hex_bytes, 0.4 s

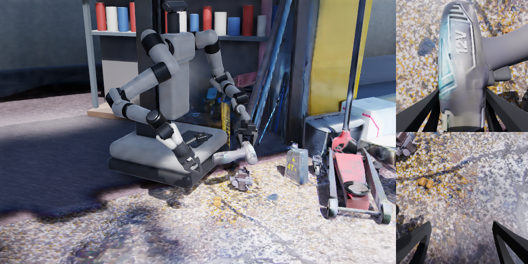R -5 626 1313, 56 80 20, 30 3 -95, 74. L 235 692 1669, 1 86 -51, -99 -5 -10, 50. Base. Camera 901, 0 34 94, 100 0 0

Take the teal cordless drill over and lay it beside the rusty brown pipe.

8118247E17E78198092B147D5755A88556FE7D8E63800800800
